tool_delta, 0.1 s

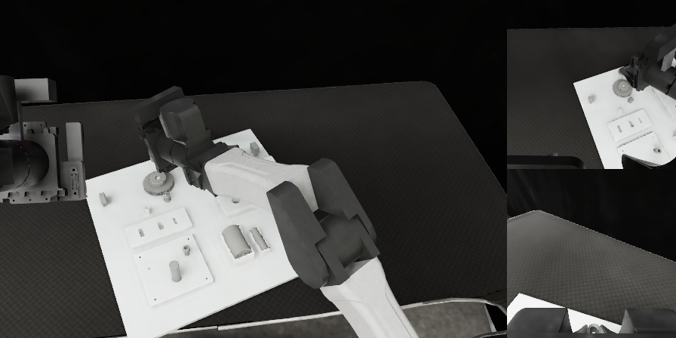R -198 652 673, -62 35 70, 74 -2 67, 13. L -283 497 438, -5 68 74, 100 0 6, 74. Camera 711, 0 72 70, 100 0 0

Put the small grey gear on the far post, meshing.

R483500504500497500488 L500500500
